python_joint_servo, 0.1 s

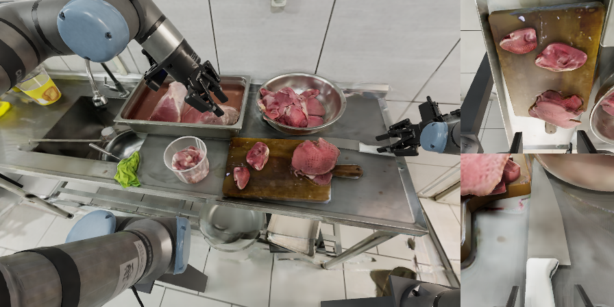R joints -93 -116 -125 -25 138 -86, 489 -342 297, 8 74 -67, 99 -10 1, 50. L joints -81 -68 -116 -92 58 280, 345 161 558, 0 -53 -85, 100 0 0, 51. Camera -51 21 919, 56 19 -81, 20 -98 -10
right.servo_j([-1.616, -2.021, -2.184, -0.445, 2.404, -1.497])
right.gripper.move(0.050)
left.servo_j([-1.421, -1.178, -2.031, -1.598, 1.015, 4.881])
left.gripper.move(0.051)

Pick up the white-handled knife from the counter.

right.servo_j([-1.602, -2.060, -2.194, -0.384, 2.402, -1.476])
right.gripper.move(0.051)
